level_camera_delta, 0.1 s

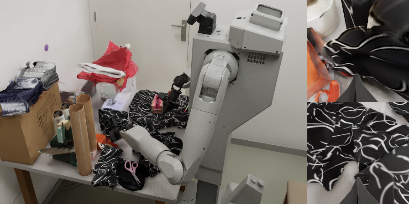R 63 1207 1645, -47 79 -39, -64 0 77, 0. L -237 1291 1544, -50 65 58, 76 0 65, 0. Camera 1323, 0 56 83, 100 0 0

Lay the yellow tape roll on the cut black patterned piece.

R500499499499499500500 L502500498500500500500
